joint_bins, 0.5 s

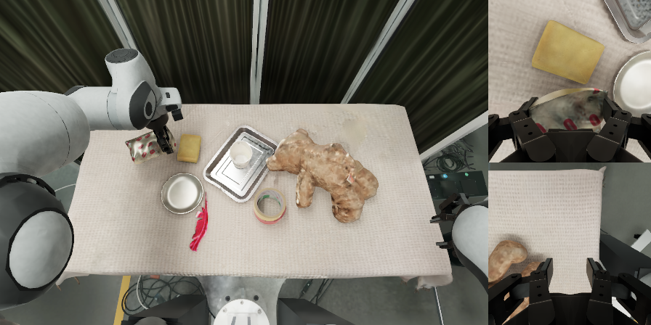R joints -16 -33 -17 -156 -11 124 19, 298 -439 243, 0 1 -100, -100 -4 0, 42. L joints 12 26 -11 -113 3 131 24, 581 264 86, -13 -4 -99, -93 -35 14, 74. Camera 204 -8 838, 38 2 -92, 4 -100 -1

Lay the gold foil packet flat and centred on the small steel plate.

128 128 128 128 128 128 128 127 121 110 123 96 124 142 119 164
